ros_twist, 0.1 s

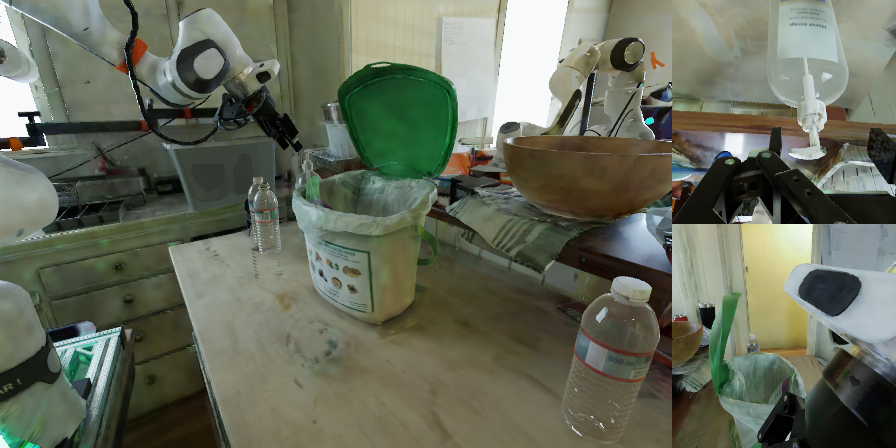R 529 349 274, 56 13 -82, -23 97 0, 66. Camera 290 -511 369, 36 87 -33, 92 -39 -3

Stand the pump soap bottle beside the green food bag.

twist: {linear: {x: 0.000, y: 0.000, z: 0.000}, angular: {x: 0.00, y: 0.00, z: 0.00}}
gripper: {position: 0.066}
